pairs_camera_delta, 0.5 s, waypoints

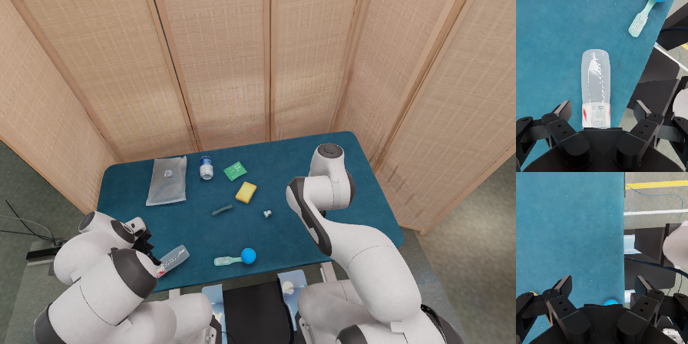R 202 138 1064, 2 60 80, 10 79 -60, 85. L -407 329 1162, 40 54 74, 57 49 -66, 85. Camera 1262, -2 -57 -82

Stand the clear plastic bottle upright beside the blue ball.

L: position x=-16 y=+16 z=+16 rotation rx=+0.0 ry=-0.1 rz=-1.1
